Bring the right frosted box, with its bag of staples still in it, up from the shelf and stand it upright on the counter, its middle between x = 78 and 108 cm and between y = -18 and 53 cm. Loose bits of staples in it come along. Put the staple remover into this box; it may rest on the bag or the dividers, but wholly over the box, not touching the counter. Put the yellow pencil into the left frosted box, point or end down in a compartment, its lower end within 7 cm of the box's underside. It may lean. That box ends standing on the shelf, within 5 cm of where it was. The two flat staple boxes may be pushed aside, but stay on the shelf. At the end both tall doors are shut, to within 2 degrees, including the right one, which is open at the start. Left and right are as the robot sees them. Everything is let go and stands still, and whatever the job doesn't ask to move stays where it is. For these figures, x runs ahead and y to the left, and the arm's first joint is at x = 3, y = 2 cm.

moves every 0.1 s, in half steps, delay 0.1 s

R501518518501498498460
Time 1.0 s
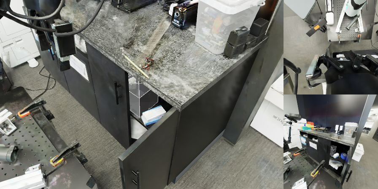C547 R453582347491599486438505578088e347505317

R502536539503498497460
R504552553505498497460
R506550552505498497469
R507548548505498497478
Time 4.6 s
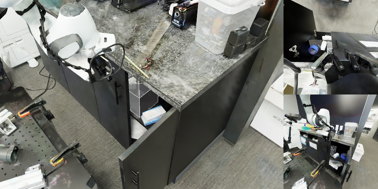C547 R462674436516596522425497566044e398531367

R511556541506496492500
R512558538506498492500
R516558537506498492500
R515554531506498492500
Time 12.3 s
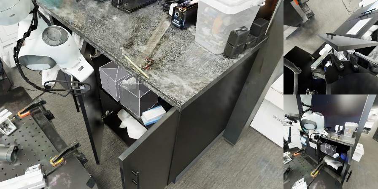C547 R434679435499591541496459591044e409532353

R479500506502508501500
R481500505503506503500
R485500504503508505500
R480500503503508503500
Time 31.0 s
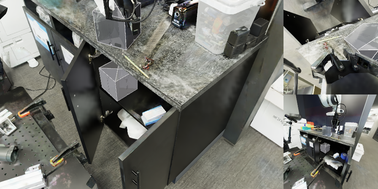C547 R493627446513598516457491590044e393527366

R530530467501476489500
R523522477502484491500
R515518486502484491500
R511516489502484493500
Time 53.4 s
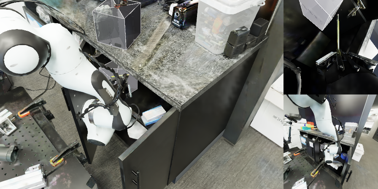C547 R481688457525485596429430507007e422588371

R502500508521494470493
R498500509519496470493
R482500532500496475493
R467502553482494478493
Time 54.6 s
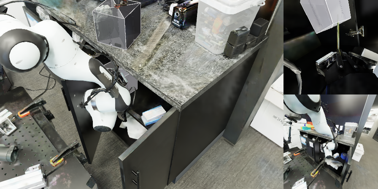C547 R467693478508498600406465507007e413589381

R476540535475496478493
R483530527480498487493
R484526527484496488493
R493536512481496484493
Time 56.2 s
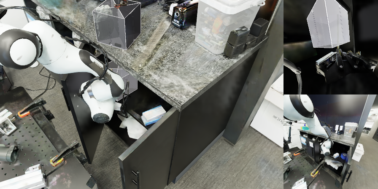C547 R460712487503518598401485505007e404599389

hold
hold
hold
hold
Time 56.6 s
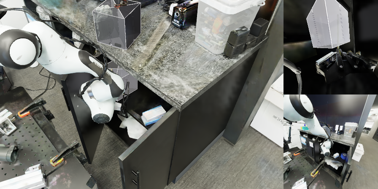C547 R460712487503518598401485505007e403600389

hold
hold
hold
R500500500500500500529
R500500500500500500529
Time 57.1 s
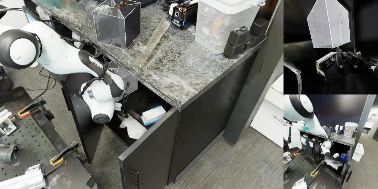C547 R460712487503518598401485506008e404599389

R499494482500500500527
R498486461500500500518
R497476441495500503510
R495472437490500509500
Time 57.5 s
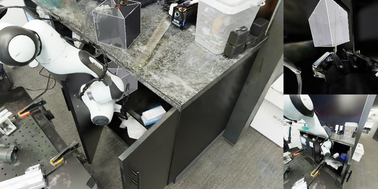C547 R460711481503519598401484506035e404593389

R486452440482500517500
R478434440476502525500
R465414439471504524500
R456406444475506521500
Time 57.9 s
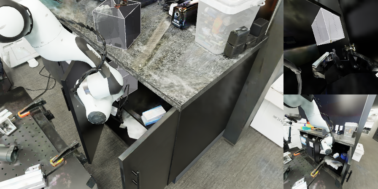C547 R458698468501535594405471512035e402571389

R443408449477506521500
R440412454476506519500
R434412462476506519500
R427412466478506518500
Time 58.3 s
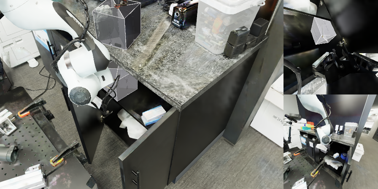C547 R446679459500550586411460523035e392544384

R426430470479506516500
R433442473481506513500
R437456480485506512500
R438464484485504512500
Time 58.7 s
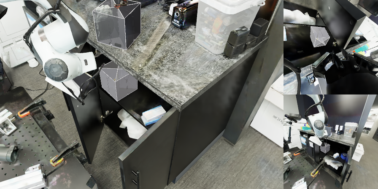C547 R432666454499561579417455534035e381527375

R438472484485504512500
R436474486485506512500
R430484488485506512500
R430492486485506512500
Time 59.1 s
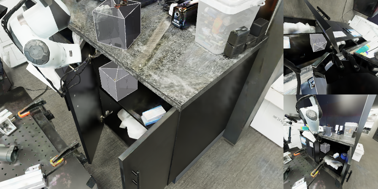C547 R419661452496569572423452542035e374520369

R432506485485506512500
R434514485485506512500
R440530483485506512500
R448536485486506510500
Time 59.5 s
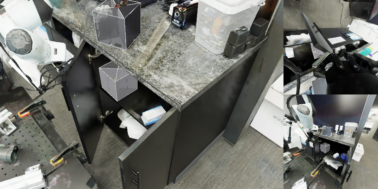C547 R406664449493576564430450552035e370518368

R472526489491502506500
R481528493493502506500
R487528491495502505500
R480538489493502506500
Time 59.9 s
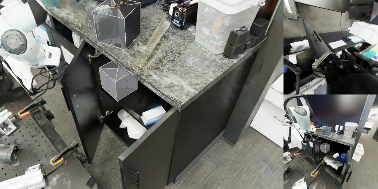C547 R401670446491580560434450556035e369519371

R484526496495502505500
R495516497
R498514494499500502500
R498518492497500503500
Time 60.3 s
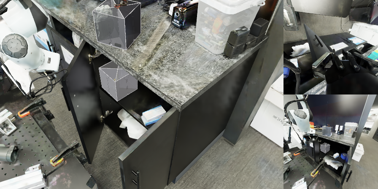C547 R399675445489581558436450559035e369522374

R499518496
R498514499497498503500
R497514497
R498514494497500505500
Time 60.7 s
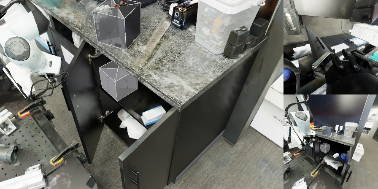C547 R399678444488582556437450560035e370524376

R499510496
R498504499
hold
hold
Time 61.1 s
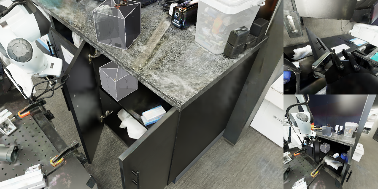C547 R399679444487582555438450560035e371524377

hold
hold
R513500494504498499500
R528502488508498498500
R549504483511498495500
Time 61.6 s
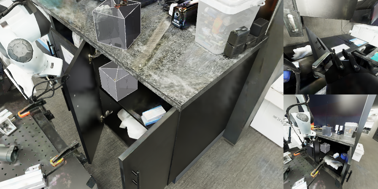C547 R401679443487581557437449558035e372524376

R557508482513498494500
R563508487512498492500
R567508488514498492500
R572508491514498490500
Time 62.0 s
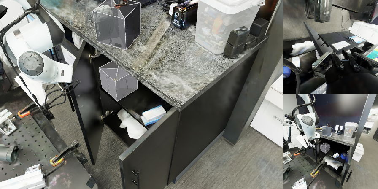C547 R416680439491576565433447552035e379527376

R571508495514498490500
R571508502512498491500
R571506504512500491500
R570508506512500491500
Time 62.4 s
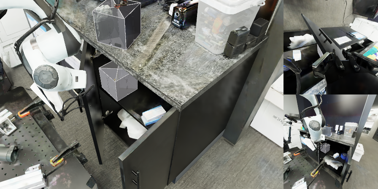C547 R428681439494571571430447547035e384530377

R570508508511498489500
R572510514513498486500
R573510516515500486500
R571510518515502486500
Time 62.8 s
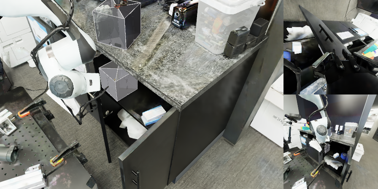C547 R443682441500564577425449542035e390536379

R570510521514502484500
R567508527512502484500
R566508530512502484500
R560508531510500485500
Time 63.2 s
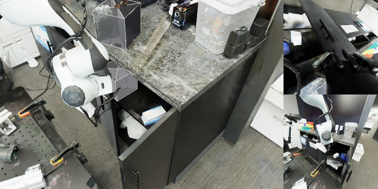C547 R456684446507556582420454538035e396543382

R553506527508502485500
R541506522508502490500
R520504513505500495500
R518504512503500495500
